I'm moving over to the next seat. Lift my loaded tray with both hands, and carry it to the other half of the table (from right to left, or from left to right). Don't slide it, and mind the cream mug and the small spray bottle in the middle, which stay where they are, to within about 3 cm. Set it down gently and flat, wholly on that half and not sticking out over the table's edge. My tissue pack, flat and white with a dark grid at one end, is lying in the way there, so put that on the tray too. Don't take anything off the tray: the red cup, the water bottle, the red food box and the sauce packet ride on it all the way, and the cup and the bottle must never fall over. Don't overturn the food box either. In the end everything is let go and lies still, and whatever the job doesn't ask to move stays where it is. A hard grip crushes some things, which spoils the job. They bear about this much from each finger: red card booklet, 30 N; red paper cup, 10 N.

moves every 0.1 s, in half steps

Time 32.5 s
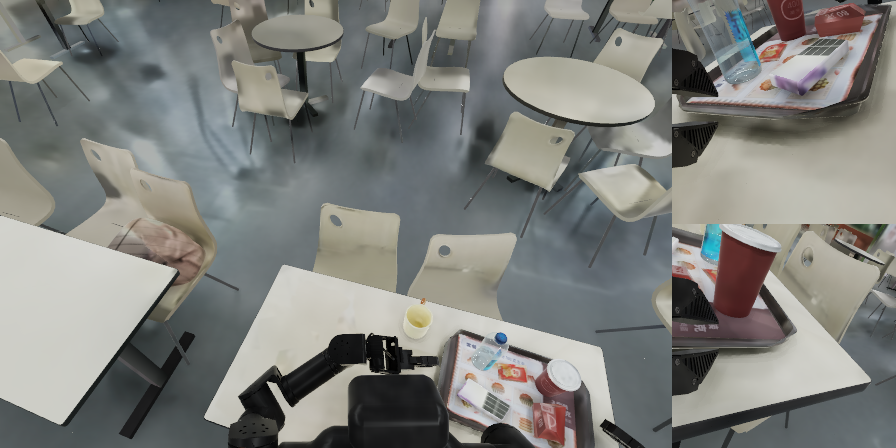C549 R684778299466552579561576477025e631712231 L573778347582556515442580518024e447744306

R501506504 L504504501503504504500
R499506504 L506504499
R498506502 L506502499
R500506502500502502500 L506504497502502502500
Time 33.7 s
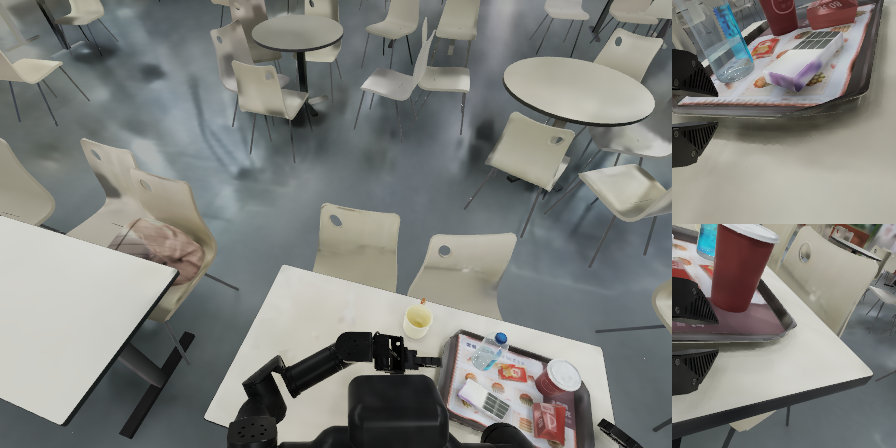C549 R685780300467552579560576475025e632713232 L576780346581558513441577523024e449741312

R498502502 L504502497
R498502502 L506502497502502502500e498488514
L504502499e499486516
hold
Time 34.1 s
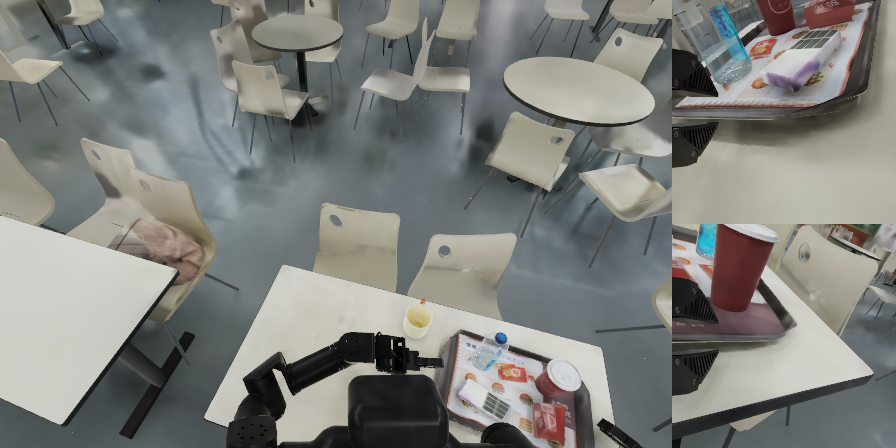C549 R685780300467552579560576475025e631713232 L577780346580558513441577524024e449739313

hold
hold
hold
R497506505 L505504503
R495510509 L507508505
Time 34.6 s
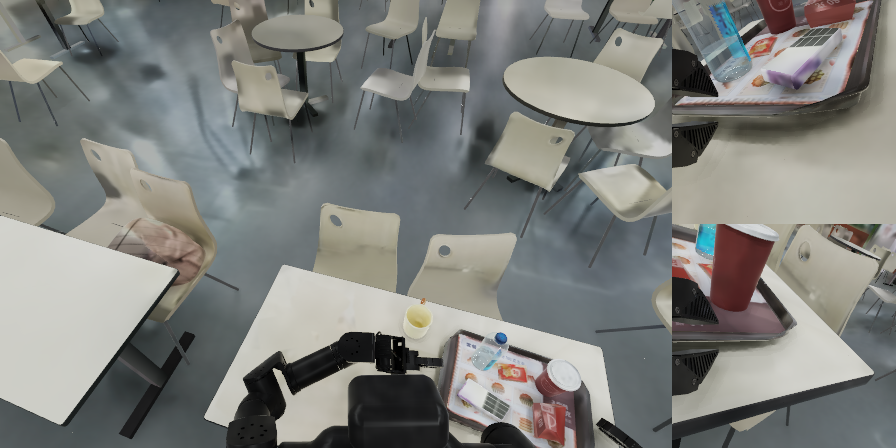C549 R684781301467552579560576475025e631714232 L577781346580558513441577524024e449739314

R495510509 L511510504
R497508509 L509510505
R499506504498500502500 L507506503
R499506504 L506504501e502490512
